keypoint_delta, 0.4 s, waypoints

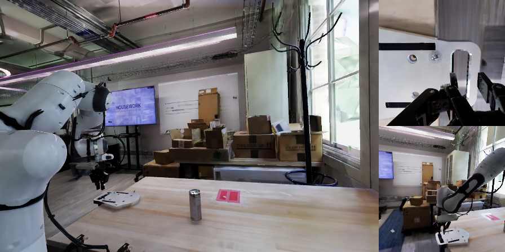R -574 391 986, -1 100 0, -95 0 30, 32. Camera 472, 0 4 100, 100 6 0

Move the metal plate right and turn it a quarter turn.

R487527526505501498497501502
